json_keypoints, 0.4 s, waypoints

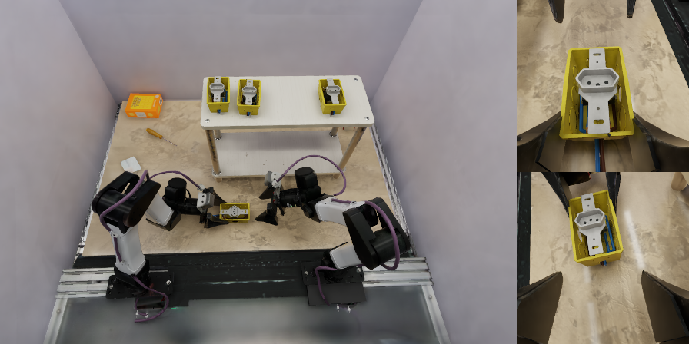R 219 -84 76, 13 93 -35, 97 -20 -17, 85. L 220 35 31, -7 -98 -18, -100 7 1, 60. Camera -166 -26 983, 50 -6 -87, -7 -100 3
{"right": {"points": [202.9, -195.8, 117.5, 168.4, -73.8, 84.7, 269.6, -94.8, 67.3]}, "left": {"points": [227.8, 152.6, 53.1, 179.8, 37.5, 31.8, 259.5, 32.2, 30.7]}}

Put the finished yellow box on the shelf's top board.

{"right": {"points": [210.5, -197.6, 88.7, 160.0, -79.6, 61.8, 265.9, -81.7, 62.3]}, "left": {"points": [228.2, 152.7, 52.8, 200.0, 36.4, 31.3, 239.4, 33.6, 30.9]}}
